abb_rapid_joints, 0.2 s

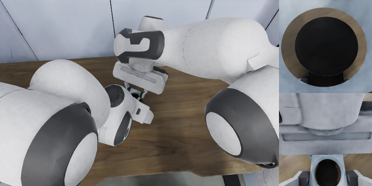R joints 34 18 -10 -118 30 112 -98, 441 32 97, -45 26 -86, 50 87 0, 45. L joints -13 10 -13 -159 -5 187 54, 398 55 19, 28 -17 -95, -50 -86 0, 43. Camera 16 49 803, 51 -4 -86, -8 -100 0
T_ROB_R: MoveAbsJ [33.8,17.6,-9.7,-117.8,30.0,112.3,-98.3], vmax, fine, tool0;
T_ROB_R: g_MoveTo 45.5;
T_ROB_L: MoveAbsJ [-13.2,9.7,-13.2,-158.7,-4.6,187.0,54.0], vmax, fine, tool0;
T_ROB_L: g_MoveTo 43.0;

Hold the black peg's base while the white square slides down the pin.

T_ROB_R: MoveAbsJ [33.6,18.4,-9.6,-117.9,30.1,113.0,-98.9], vmax, fine, tool0;
T_ROB_R: g_MoveTo 32.0;
T_ROB_L: MoveAbsJ [-13.2,9.7,-13.2,-158.7,-4.5,187.0,54.0], vmax, fine, tool0;
T_ROB_L: g_MoveTo 29.9;
